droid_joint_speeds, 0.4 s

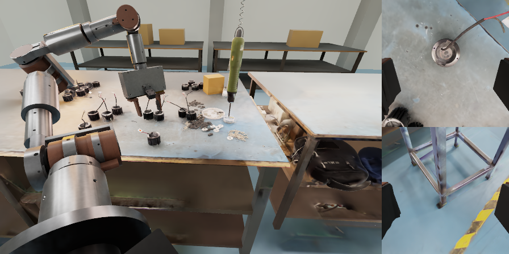R joints -101 77 113 -100 26 45 -11, 673 -469 -340, 77 0 -64, 0 -100 0, 72. L joints 91 -16 -111 -99 -122 101 64, 409 611 147, -1 -19 -98, -100 6 0, 71. Torso joints 232. Base. Head 49 32. Camera 122 55 437, 57 64 -52, 75 -66 0

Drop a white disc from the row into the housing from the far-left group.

done
